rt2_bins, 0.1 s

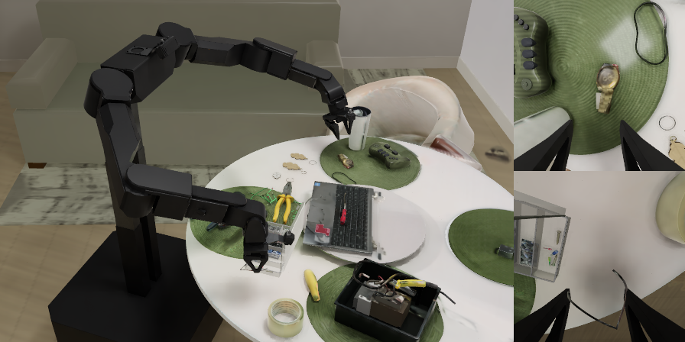R 500 -328 101, 3 1 -100, 33 -94 0, 53. L 577 423 118, 34 -8 -94, -66 -73 -18, 46. Camera 909 -1469 1244, -28 78 -56, 94 34 0

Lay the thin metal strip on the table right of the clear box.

0 128 124 117 127 128 125 131 128 128 128 128 128 128 133
